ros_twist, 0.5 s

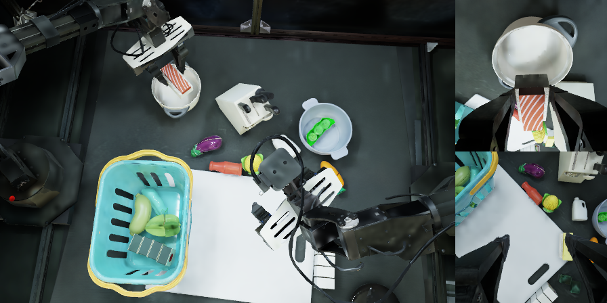R -36 -45 240, 42 41 -81, 71 -71 0, 63. L 241 176 112, -17 -15 -97, 70 -71 -1, 36. Camera -187 23 980, 29 2 -96, 7 -100 0

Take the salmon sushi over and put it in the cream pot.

right_twist: {linear: {x: 0.000, y: 0.000, z: 0.001}, angular: {x: 0.00, y: 0.00, z: 0.00}}
right_gripper: {position: 0.063}
left_twist: {linear: {x: 0.006, y: 0.004, z: -0.014}, angular: {x: 0.00, y: 0.00, z: 0.00}}
left_gripper: {position: 0.026}
